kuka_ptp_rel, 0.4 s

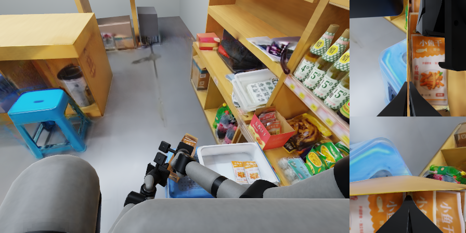R joints -2 -8 -38 -57 -45 38 3, 530 28 82, 68 1 -73, 67 -40 62, 0. L joints 23 18 -11 -85 -5 -8 -19, 460 99 72, 76 -47 -45, -53 -85 -1, 2. Torso joints 520. Base. Camera 61 59 805, 70 1 -72, 0 -100 0

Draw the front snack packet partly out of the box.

R: PTP_REL {A1 2.01, A2 -1.05, A3 2.22, A4 -0.23, A5 -3.46, A6 -0.63, A7 -2.52}
L: GRIP(0.0)
